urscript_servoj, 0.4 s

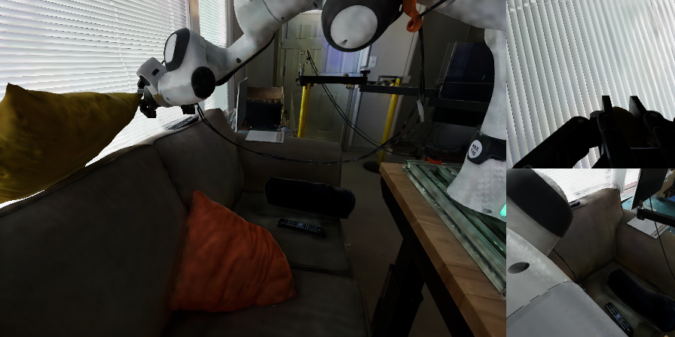R joints 9 71 -38 -51 -117 168 77, 931 -171 574, 88 -44 -20, -11 24 -97, 22. Camera 385 549 696, 20 -89 -40, -97 -22 2
servoj([0.1613, 1.2402, -0.6591, -0.8875, -2.0388, 2.9294, 1.3495])
rq_move(190)

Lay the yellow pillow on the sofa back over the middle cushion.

servoj([0.1351, 1.2527, -0.6443, -0.8494, -1.9921, 2.9761, 1.2762])
rq_move(255)
